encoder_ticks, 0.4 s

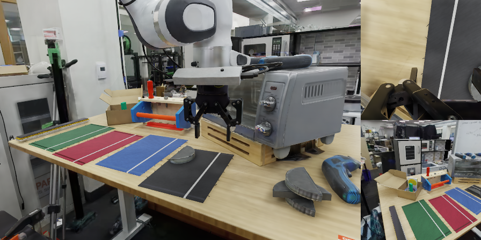R joints 0 7 -21 -134 5 140 -37, 480 -182 99, 0 1 -100, -18 98 1, 72. Camera -16 -410 305, 81 52 -28, 53 -85 -5
2053,2128,1806,527,2108,3646,1631,72

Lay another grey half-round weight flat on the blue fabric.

1996,2129,1769,554,2100,3620,1494,72
